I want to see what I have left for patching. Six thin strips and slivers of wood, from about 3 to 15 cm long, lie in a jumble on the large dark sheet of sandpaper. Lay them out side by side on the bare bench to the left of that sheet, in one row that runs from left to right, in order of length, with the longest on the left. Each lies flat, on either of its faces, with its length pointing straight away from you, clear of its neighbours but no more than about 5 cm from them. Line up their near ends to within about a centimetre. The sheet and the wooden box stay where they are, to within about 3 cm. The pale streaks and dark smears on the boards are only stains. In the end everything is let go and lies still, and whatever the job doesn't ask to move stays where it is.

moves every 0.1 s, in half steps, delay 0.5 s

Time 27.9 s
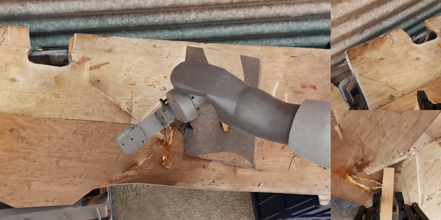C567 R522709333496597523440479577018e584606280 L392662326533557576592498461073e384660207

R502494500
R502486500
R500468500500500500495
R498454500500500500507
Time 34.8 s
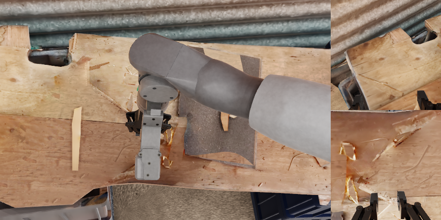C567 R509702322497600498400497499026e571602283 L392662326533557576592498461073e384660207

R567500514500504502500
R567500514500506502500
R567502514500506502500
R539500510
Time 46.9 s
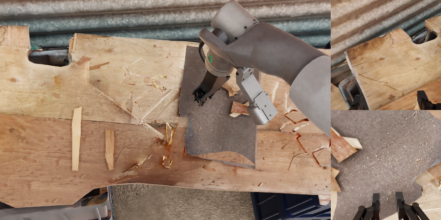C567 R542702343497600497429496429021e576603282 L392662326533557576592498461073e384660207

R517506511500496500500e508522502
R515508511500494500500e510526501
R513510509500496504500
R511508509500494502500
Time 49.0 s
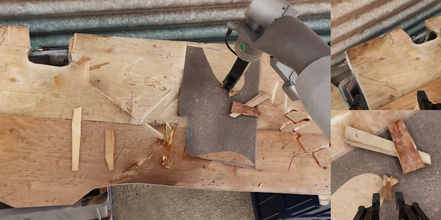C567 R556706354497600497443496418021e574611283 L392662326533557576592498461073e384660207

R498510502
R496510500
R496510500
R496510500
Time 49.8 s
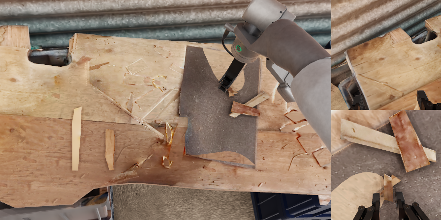C567 R554709355495600499443496418021e574614284 L392662326533557576592498461073e384660207

hold
hold
R500506500500500500495
R500510500500500500495
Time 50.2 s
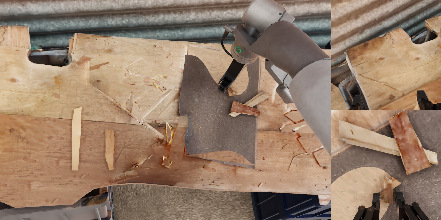C567 R554710355495600499442496418020e573615284 L392662326533557576592498461073e384660207

R500508500500500500494
R500508498500500498494
R500506498500500498494
R502506498
R502506500
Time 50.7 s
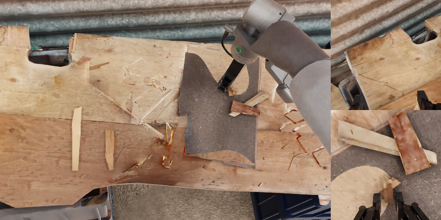C567 R554710355494600499443496418018e573615284 L392662326533557576592498461073e384660207

R502506498
R502506498
R502496498
R502488498
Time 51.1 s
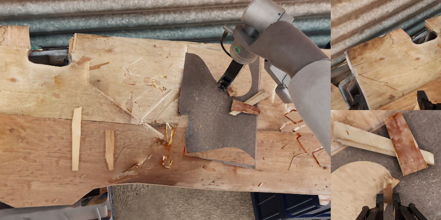C567 R554710355494600499442496418011e573615284 L392662326533557576592498461073e384660207

R502472498500500500495
R502456502500500500495
R502468502500500500495
R500488502500500500507
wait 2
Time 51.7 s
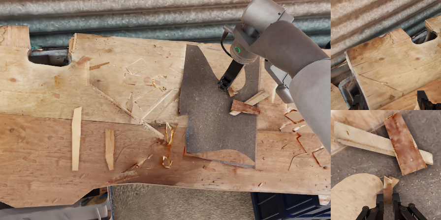C567 R554709355495600499443496418011e574614284 L392662326533557576592498461073e384660207

hold
hold
R485494487500512500500
R472490473500522498500
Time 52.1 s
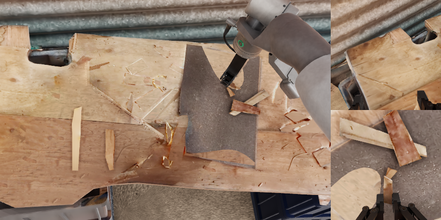C567 R554705355495600499442496418011e575611283 L392662326533557576592498461073e384660207

R456484460500524500500
R450484457500526500500
R445488453498526502500
R443494451498524502500e506474496
R451496451498524498500
R457494452500526494500
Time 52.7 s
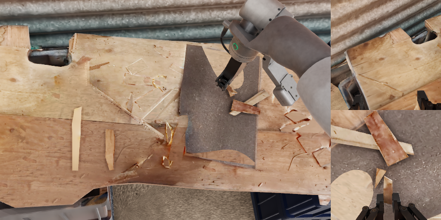C567 R551704351496600499434497425011e577610283 L392662326533557576592498461073e384660207

R451496447500526496500
R449498447500526496500e478446499
R455498448500526496500e468444500
R461496454500524494500
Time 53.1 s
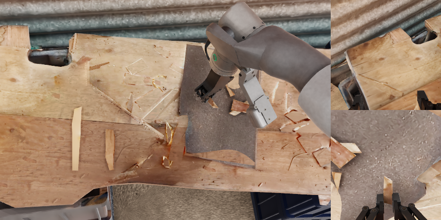C567 R540702343495600499421495439011e581608281 L392662326533557576592498461073e384660207

R459496454500526496500
R453498453500524496500
R455500452500524496500e490498503
R455500452498524496500e494508504
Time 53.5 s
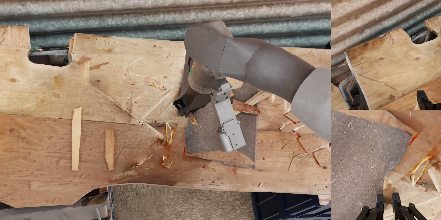C567 R530702332496600499410496457011e579601281 L392662326533557576592498461073e384660207

R466500466498514500500
R472506473500512500500
R472508473500516500500
R470510468498514500500
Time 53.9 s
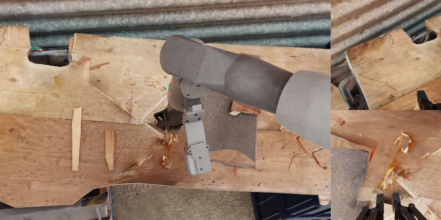C567 R522702324498600499404498473011e574595281 L392662326533557576592498461073e384660207

R481506479498508500500
R489512487498504498500
R492516492500504498500e500520506
R492516492500504500500e502522506
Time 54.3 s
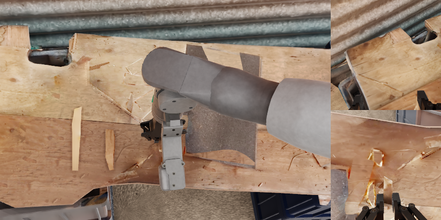C567 R515703317499600499401499488011e573596281 L392662326533557576592498461073e384660207

R494514492498504502500
R496512494498504500500
R494512494
R494512494500504500500
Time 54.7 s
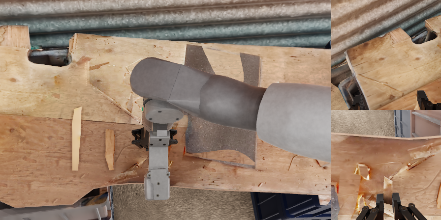C567 R511705314500600499400500494011e571597282 L392662326533557576592498461073e384660207

R496512494
R498506496500502500514
R498502496500500500509
R500500498500500500505
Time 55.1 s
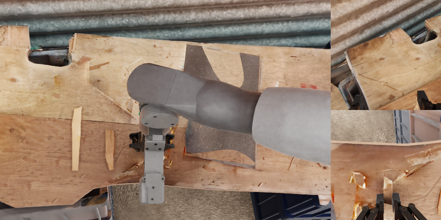C567 R510708313500600498400500497011e571600283 L392662326533557576592498461073e384660207

hold
hold
hold
hold
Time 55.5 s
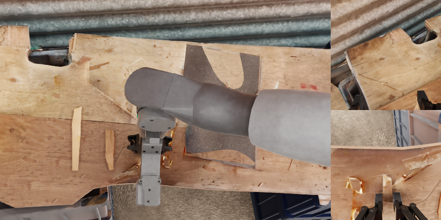C567 R510709312500600499400500499018e570601283 L392662326533557576592498461073e384660207

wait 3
R504482502500496500500
R508464504500490500500
R525462517500478500500
R539468526500466502500
R550480531502464502514
R554488533502466500514
R554496531500466500509
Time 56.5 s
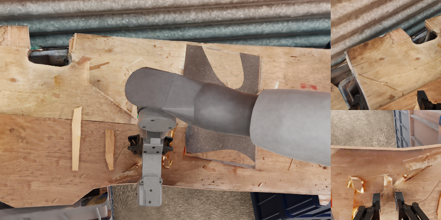C567 R510707312500600498400500496020e571600283 L392662326533557576592498461073e384660207

R554498531500466502500
R554500527500466502500
R552500527500466502500
R550500527498464502500
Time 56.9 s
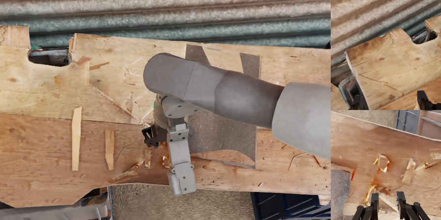C567 R518702316500600499404500472028e576597281 L392662326533557576592498461073e384660207

R550500527498466502500
R549502525498466502500
R552500527498466502500e506478494
R558500529500464500500e494458494
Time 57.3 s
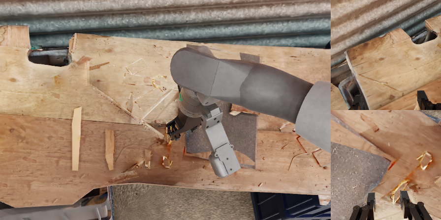C567 R529701323501600500415500447033e583600279 L392662326533557576592498461073e384660207

R564498532502462498500
R564498530500464496500
R560498531500464498500
R537498520502480498500
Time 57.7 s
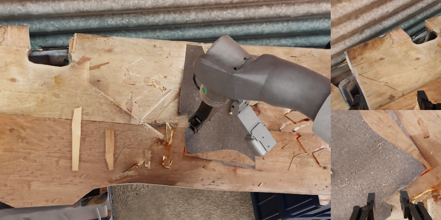C567 R539702328499600500432499427033e589604277 L392662326533557576592498461073e384660207

R533500518502484500500e514514497
R531504520500478502500e518522497
R533508518500480502500
R517504511500488500500
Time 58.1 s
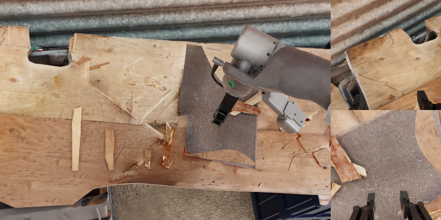C567 R549702333499600499452499412033e588598276 L392662326533557576592498461073e384660207

R516504507500492500500
R517506509500490500500e508514500
R519508509500490500500e508516500
R512506507500492502500
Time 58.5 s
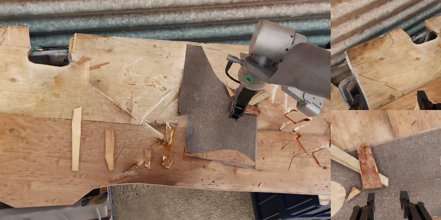C567 R557702338499600500470500405033e590599275 L392662326533557576592498461073e384660207

R512504507500492500500
R514506507500492500500
R514506507500492500500
R510504505
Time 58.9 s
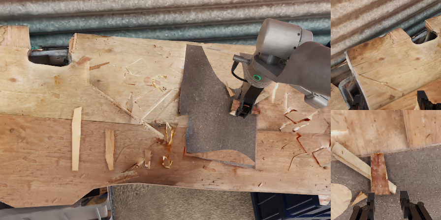C567 R561703340499600500478500402033e590600275 L392662326533557576592498461073e384660207

R506502504
hold
hold
hold
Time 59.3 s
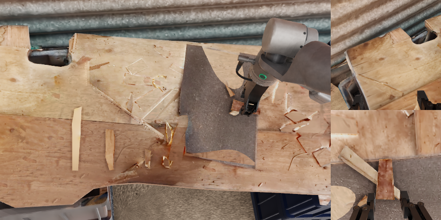C567 R563704341499600500484500401033e591601275 L392662326533557576592498461073e384660207

R504504500502498498500
R508506498
R510506495504500500500
R512506499506502500500
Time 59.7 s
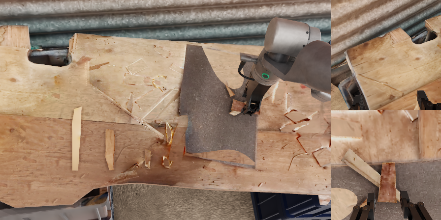C567 R564704342499600500485500401033e591601275 L392662326533557576592498461073e384660207

R510506497506500500500
R510506497
R506506498
R502508500
R500510500
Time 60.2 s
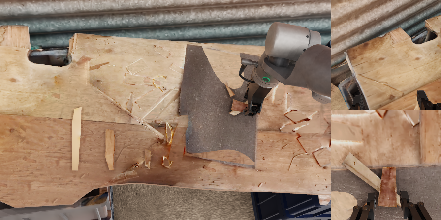C567 R565706341500600502486502401033e592601275 L392662326533557576592498461073e384660207

R500510500
R500510502
R498510502
R498510502
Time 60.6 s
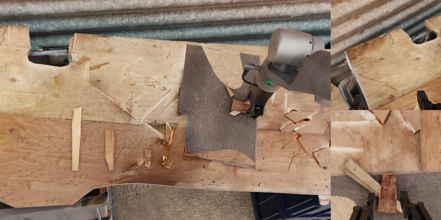C567 R567707341500600504486504401033e594602274 L392662326533557576592498461073e384660207

R498510502
R500500500
R500500500
hold
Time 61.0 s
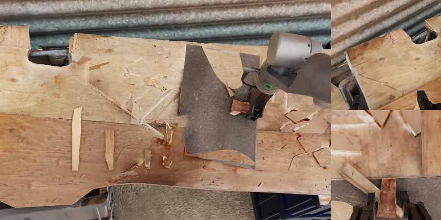C567 R567709341500600504487504401033e594603274 L392662326533557576592498461073e384660207

hold
R500504500500500500495
R500508500500500500495
R500508500500500500494
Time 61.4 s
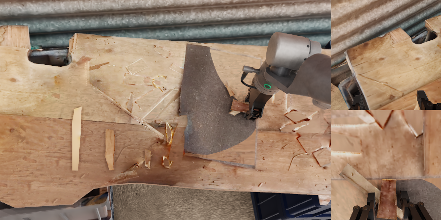C567 R567709341500600504486504401033e593603274 L392662326533557576592498461073e384660207

R500506500500500500494
R500506498500500500494
R500506496498500500494
R500506496498500500495
R500506496
R500506494
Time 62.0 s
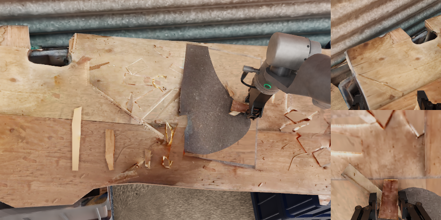C567 R567710341500600504486504401028e593603274 L392662326533557576592498461073e384660207

R500504494
R500504494
R500496494
R500490494
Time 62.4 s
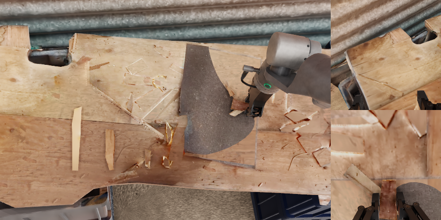C567 R567710342500600505487505401022e593603274 L392662326533557576592498461073e384660207

R500472496498500500495
R500456500500500500495
R500468504502500500495
R500486502502500500507
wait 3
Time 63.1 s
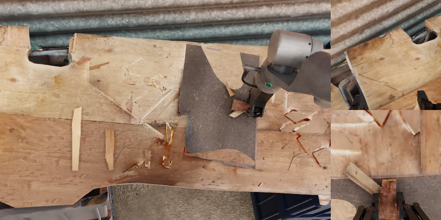C567 R567707341500600503487503401022e593602274 L392662326533557576592498461073e384660207

hold
hold
hold
hold
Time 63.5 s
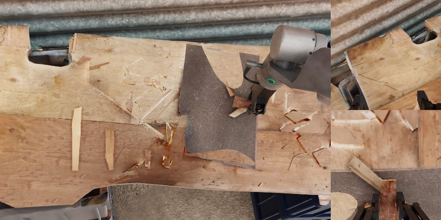C567 R567704341500600504487504401022e594600273 L392662326533557576592498461073e384660207

R481494491500516500500
R463490482498530500500
R441488475498534502500
R432488474498534502500
R426492468498532502500
R426496468498532500500
R426500466498532502500
R424500466498532502500
R426502466496534502500e469492516
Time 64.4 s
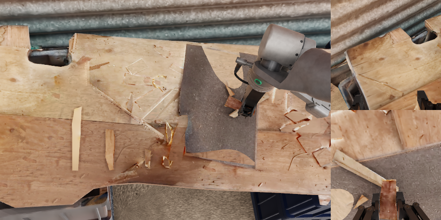C567 R560702337501600503465504406022e594600273 L392662326533557576592498461073e384660207

R430500470498534500500
R434500472500536498500
R428500466498538500500e443456517
R426500464498538498500e431442516
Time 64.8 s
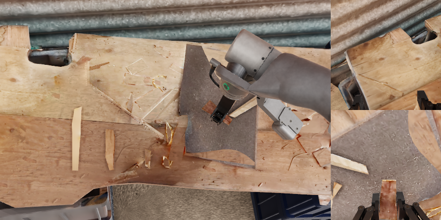C567 R546701331502600503443503418022e592604275 L392662326533557576592498461073e384660207

R436498470500538496500e433450514
R440498473502534496500
R440500473500532498500
R434500472500532498500
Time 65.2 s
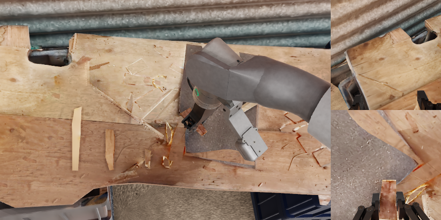C567 R533701325500600500424500434022e586603278 L392662326533557576592498461073e384660207

R436502472500534498500e463508510
R461502482500518500500e484514507
R463508480498516502500
R459510480498522500500
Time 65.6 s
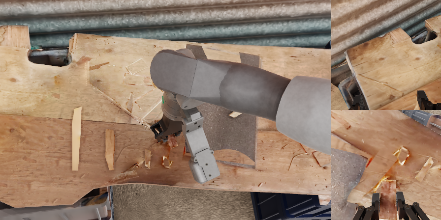C567 R519701319500600499409500458022e574595280 L392662326533557576592498461073e384660207

R457510480498520500500
R473508489500512502500
R484514493500506502500
R486518493498506500500
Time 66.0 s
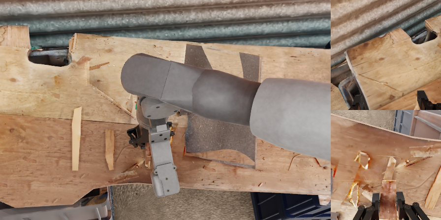C567 R509701315501600499403501477022e568595282 L392662326533557576592498461073e384660207

R486520493498506500500
R492516496500506500500e498520506
R494516496e502520504
R490514497498506502500
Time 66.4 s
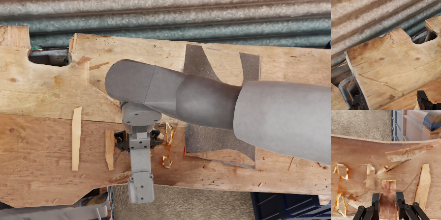C567 R503703312501600499401501488022e564596283 L392662326533557576592498461073e384660207

R490514497500506502500
R490512497500504500500
R494508494498502500514
R496504498498502500509
